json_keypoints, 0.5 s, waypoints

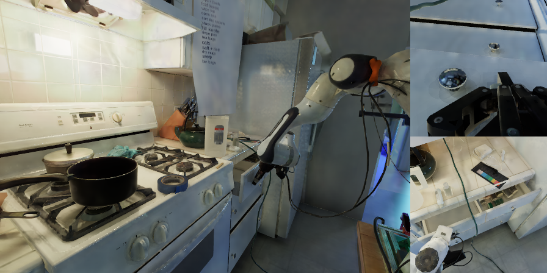R 584 -342 -134, 40 -13 -91, -3 99 -16, 0. Camera 262 658 328, 54 -81 -21, -83 -56 5
{"arm": {"points": [535.7, -326.4, -25.0, 584.0, -352.2, -132.2, 583.4, -332.3, -135.4]}}

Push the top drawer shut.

{"arm": {"points": [620.4, -327.4, -36.8, 681.8, -350.5, -137.8, 681.5, -330.4, -140.5]}}
